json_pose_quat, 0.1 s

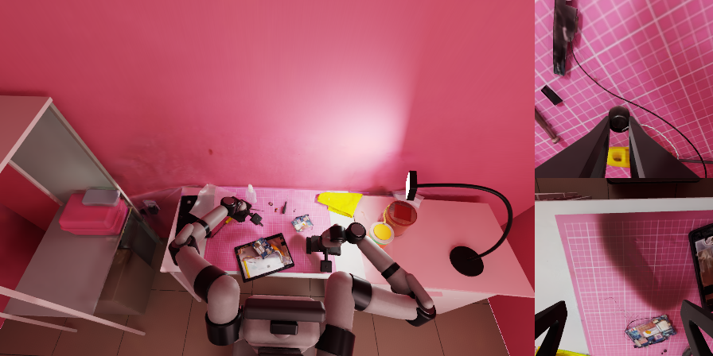R 310 -174 139, 2 2 -100, 1 100 2, 89. L 500 180 35, 0 0 -100, -86 50 0, 15. Camera -114 31 1275, 57 2 -82, 4 -100 0
{"right": {"position": [0.310, -0.174, 0.139], "rotation": [0.012, 0.007, 1.000, 0.010], "gripper": 0.089}, "left": {"position": [0.500, 0.180, 0.035], "rotation": [0.001, -0.498, 0.867, -0.002], "gripper": 0.015}}

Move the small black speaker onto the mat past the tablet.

{"right": {"position": [0.310, -0.175, 0.139]}, "left": {"position": [0.500, 0.181, 0.025], "rotation": [0.003, -0.498, 0.867, -0.003], "gripper": 0.010}}
